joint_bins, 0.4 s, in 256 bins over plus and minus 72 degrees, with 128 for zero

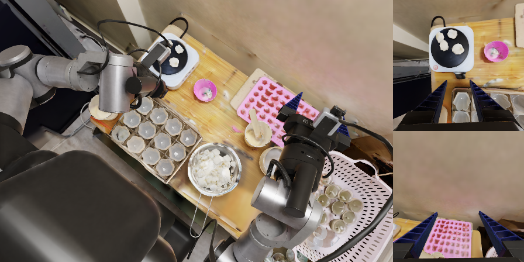R joints -24 -15 -8 -129 -18 72 -87, 532 -216 264, 94 16 -30, 17 -99 0, 103. L joints -39 49 -33 -131 37 107 30, 370 198 104, 43 9 -90, 0 -100 -10, 58. Camera 194 -99 935, 15 12 -98, 61 -79 0

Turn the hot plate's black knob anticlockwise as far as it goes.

128 128 128 128 128 128 128 255 118 125 106 139 122 127 120 144
